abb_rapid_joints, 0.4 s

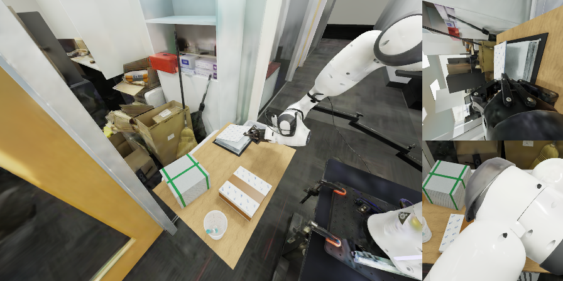R joints -47 53 18 -111 149 137 84, 631 -259 125, 90 -8 -42, -42 2 -91, 2. Camera 389 406 753, 44 -56 -70, -81 -58 -5
MoveAbsJ [-47.4,53.4,17.9,-111.2,148.9,137.3,84.4], vmax, fine, tool0;
g_MoveTo 2.5;

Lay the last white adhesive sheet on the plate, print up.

MoveAbsJ [-47.4,53.4,18.0,-111.2,148.9,137.3,84.3], vmax, fine, tool0;
g_MoveTo 40.3;
